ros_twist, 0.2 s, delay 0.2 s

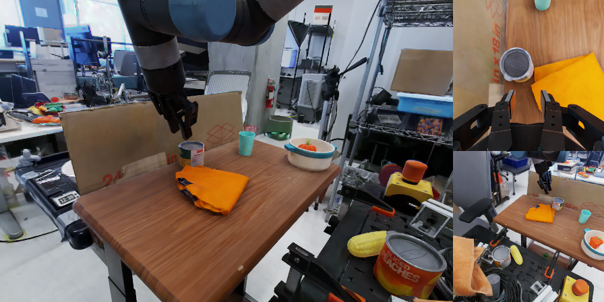R 678 83 122, 12 -38 -92, -99 -5 -11, 34. Camera 258 408 283, 60 -71 -37, -74 -67 7

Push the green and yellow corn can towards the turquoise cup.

twist: {linear: {x: 0.012, y: 0.002, z: -0.023}, angular: {x: 0.00, y: -0.01, z: -0.06}}
gripper: {position: 0.034}
